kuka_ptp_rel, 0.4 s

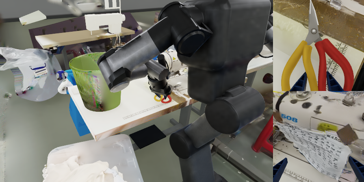R joints 35 -27 -53 -124 84 -72 39, 236 -412 220, 74 31 -60, 37 -93 -2, 101. L joints -36 50 -71 -123 28 52 68, 251 21 36, 24 -48 -85, -89 -45 0, 28. Camera -433 668 620, 72 -48 -50, -56 -83 0

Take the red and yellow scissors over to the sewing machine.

L: PTP_REL {A1 1.16, A2 -1.38, A3 -0.93, A4 3.63, A5 -1.35, A6 -2.61, A7 0.99}
L: GRIP(0.0)
